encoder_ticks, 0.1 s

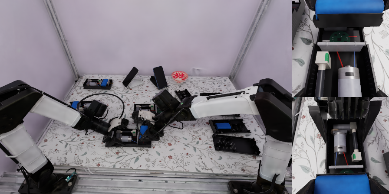R joints 57 109 70 -12 -23 -23, 204 35 84, 0 69 -72, 100 -2 -2, 73. L joints -32 96 32 9 42 44, 211 132 25, 0 -79 -61, -100 0 0, 84. Camera -186 2 643, 74 4 -67, 4 -100 -1
2700,3285,2841,1907,1790,1784,73,1684,3142,2411,2146,2528,2544,84

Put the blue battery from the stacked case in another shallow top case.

2692,3271,2862,1891,1779,1775,57,1683,3157,2398,2107,2494,2542,71
